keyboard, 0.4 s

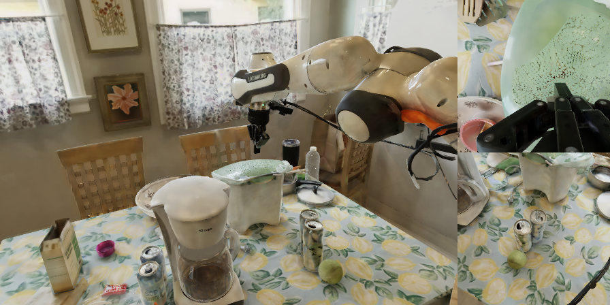R 81 394 1019, -6 99 12, 37 13 -92, 1. Camera 679, -2 36 93, 100 6 0

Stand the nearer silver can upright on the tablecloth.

> d18 f2 s40 k1 e10 j1 z27
